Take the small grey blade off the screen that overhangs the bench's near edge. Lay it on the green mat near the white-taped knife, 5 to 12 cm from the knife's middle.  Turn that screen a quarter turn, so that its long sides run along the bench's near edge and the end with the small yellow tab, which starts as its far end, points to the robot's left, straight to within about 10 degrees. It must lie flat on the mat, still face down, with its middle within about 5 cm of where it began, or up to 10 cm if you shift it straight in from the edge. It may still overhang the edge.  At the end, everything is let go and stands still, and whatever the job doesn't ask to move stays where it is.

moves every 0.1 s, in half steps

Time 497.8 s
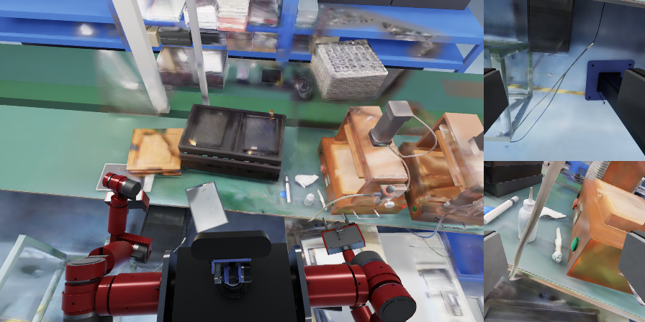C558 R599784355495533594594470515078e605757221 L381787362502600500600498504078e381766317

L506500506500502500500e502498502
L525504523502512498500e504494508
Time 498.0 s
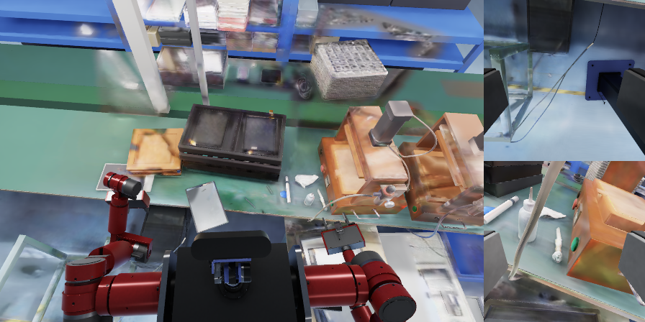C558 R599784355495533594594470515078e605757221 L382787363502600500600498503078e381766317

L550506543502522496500e509488518
L573508558502530494500e515480527
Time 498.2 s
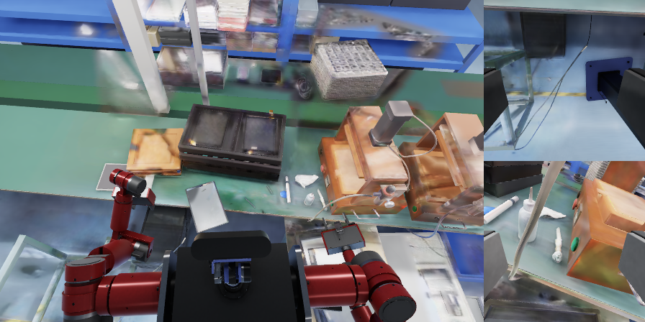C558 R599784355495533594594470515078e605757221 L390788369505600501600495492078e382764320

L597512567504538492500e518474533
L615516568504542492500e520468537
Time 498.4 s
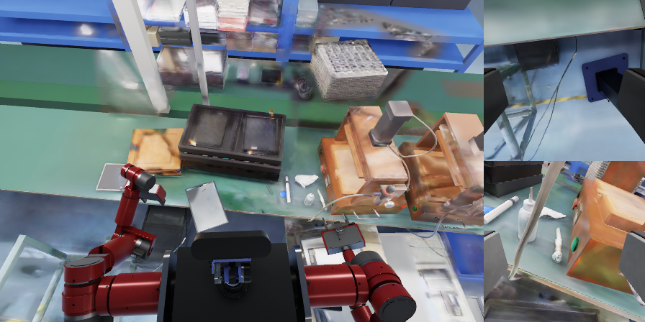C558 R599784355495533594594470515078e605757221 L401790377508600502597492476078e384761324

L627518564504544492500e524462541
L631522557504546492500e528458541
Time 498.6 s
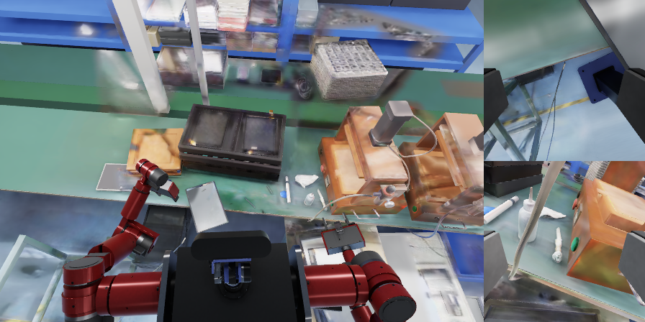C558 R599784355495533594594470515078e605757221 L416792384512599502591490459078e387756328

L630526547504544494500e530452542
L622530536504538496500e532448540
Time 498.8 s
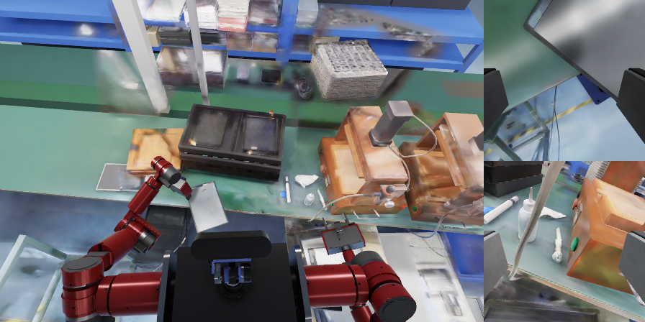C558 R599784355495533594594470515078e605757221 L430796389515599502583488445078e390751332

L607534531504534498500e534446538
L589534530506530500500e534444534
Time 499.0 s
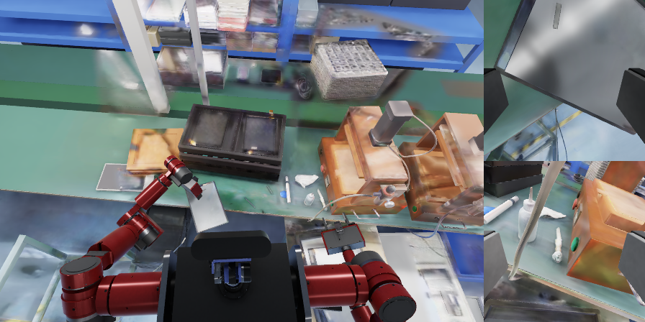C558 R599784355495533594594470515078e605757221 L442800392517599502575489435078e394745336

L569532531508524502500e533446530
L546528532508518504500e531448526
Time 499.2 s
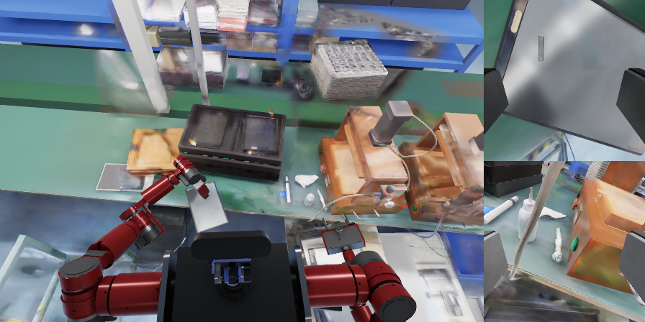C558 R599784355495533594594470515078e605757221 L449804395516599503569491428078e397740339

L528522535510512504500e529452519
L516516537510508504500e523460515
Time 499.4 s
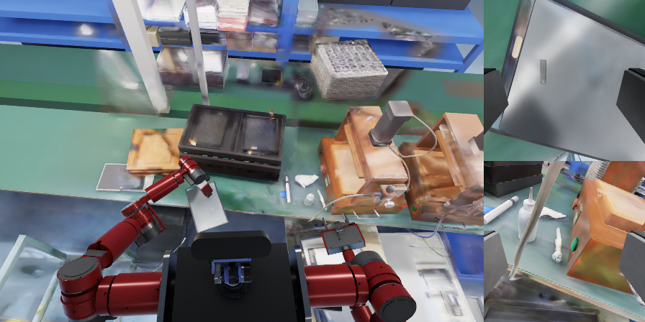C558 R599784355495533594594470515078e605757221 L451806399515599506567494426078e399736341

L506512532510506504500e519466511
L501506528508504502500e514476507
